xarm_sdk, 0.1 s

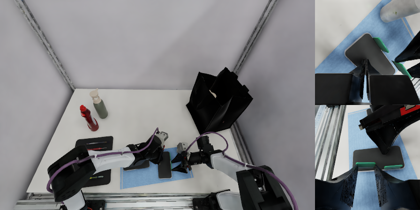R 174 -119 62, -5 95 -31, 99 0 -16, 37. L 224 -63 27, 33 -57 -75, -56 -76 33, 0. Camera -49 -19 842, 62 -3 -79, -2 -100 2
right.set_servo_cartesian([174.3, -119.0, 61.7, -152.5, -69.8, 64.0])
right.set_gripper_position(361)
left.set_servo_cartesian([223.9, -62.6, 27.3, 156.3, -34.6, -22.2])
left.set_gripper_position(0)

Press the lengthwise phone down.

right.set_servo_cartesian([171.9, -114.0, 57.8, -150.4, -72.2, 63.7])
right.set_gripper_position(0)
left.set_servo_cartesian([221.0, -58.2, 21.6, 157.2, -33.2, -22.9])
